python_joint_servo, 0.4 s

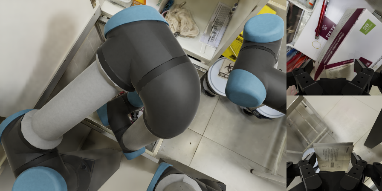R joints -198 -90 130 -123 -120 138, 354 -336 127, -26 -44 -86, -47 84 -29, 71. L joints -231 -30 139 -195 -86 28, 319 73 -229, 1 10 -99, -98 -18 -3, 85. Camera 151 2 758, 23 4 -97, 17 -99 0
right.servo_j([-3.455, -1.578, 2.274, -2.140, -2.092, 2.416])
right.gripper.move(0.071)
left.servo_j([-4.040, -0.529, 2.434, -3.403, -1.499, 0.481])
left.gripper.move(0.085)

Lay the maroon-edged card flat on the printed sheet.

right.gripper.move(0.060)
left.servo_j([-4.176, -0.375, 2.525, -3.555, -1.332, 0.164])
